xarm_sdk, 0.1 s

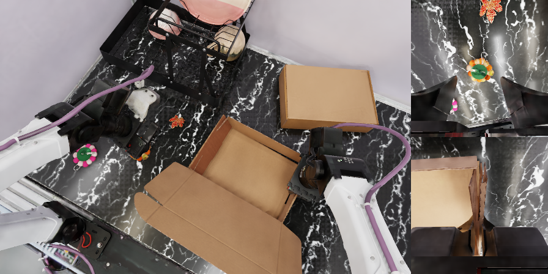R 354 -176 42, 18 -1 -98, -6 -100 0, 8. L 283 269 78, 44 -12 -89, -24 -97 1, 85. Camera 146 -20 750, 31 17 -94, 45 -89 -1
right.set_servo_cartesian([354.4, -176.0, 41.8, -179.7, -10.4, -3.6])
right.set_gripper_position(77)
left.set_servo_cartesian([283.1, 269.2, 78.1, 179.2, -27.4, -13.7])
left.set_gripper_position(843)

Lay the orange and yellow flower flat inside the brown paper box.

right.set_servo_cartesian([352.0, -181.5, 34.9, -180.8, -8.6, -2.5])
right.set_gripper_position(0)
left.set_servo_cartesian([274.6, 273.2, 69.2, 179.7, -25.1, -14.9])
left.set_gripper_position(850)
